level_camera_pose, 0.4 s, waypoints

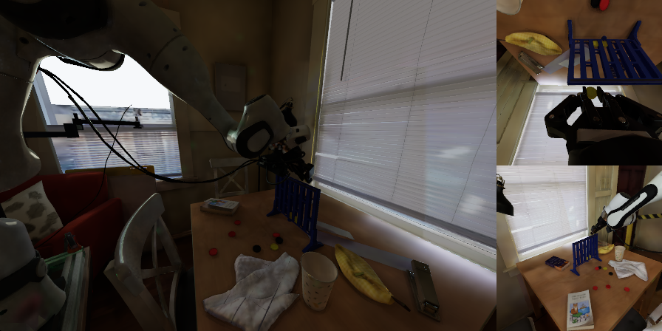R 219 182 529, 58 77 27, -41 -1 91, 30. Camera 453, 0 24 97, 100 0 0
R555546382558577527459499591030

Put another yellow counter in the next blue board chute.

R555547382558577527459499591000
